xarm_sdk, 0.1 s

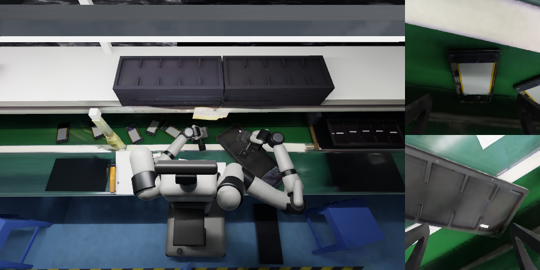R 298 -297 233, 12 11 -99, 52 84 16, 89. L 445 -21 68, 34 8 -94, -25 97 0, 89. Camera -199 -39 1317, 46 -1 -89, -1 -100 1
right.set_servo_cartesian([297.6, -297.0, 232.8, 171.0, 2.3, 148.0])
right.set_gripper_position(843)
left.set_servo_cartesian([445.1, -21.4, 67.9, -179.8, 20.3, -165.4])
left.set_gripper_position(843)

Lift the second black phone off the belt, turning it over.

right.set_servo_cartesian([298.7, -294.9, 227.0, 171.3, 1.5, 148.0])
right.set_gripper_position(835)
left.set_servo_cartesian([450.2, -20.3, 59.8, -179.1, 20.5, -164.8])
